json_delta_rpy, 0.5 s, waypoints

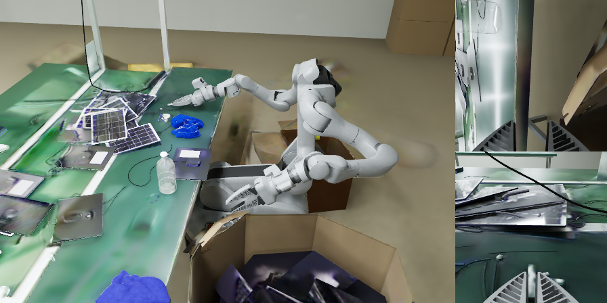R 683 -271 20, 93 -4 -37, -3 -100 1, 7. L 263 546 59, 85 16 -51, -51 -6 -86, 31. Camera 129 1623 1037, 11 -82 -56, -99 -14 0

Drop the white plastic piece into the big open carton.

{"right": {"position": {"x": 0.3, "y": 1.8, "z": 10.0}, "rotation": {"roll": 0.2, "pitch": -0.6, "yaw": 0.1}, "grip": 0.00}, "left": {"position": {"x": -0.2, "y": 0.2, "z": -0.1}, "rotation": {"roll": 0.0, "pitch": 0.1, "yaw": 0.1}, "grip": 0.27}}
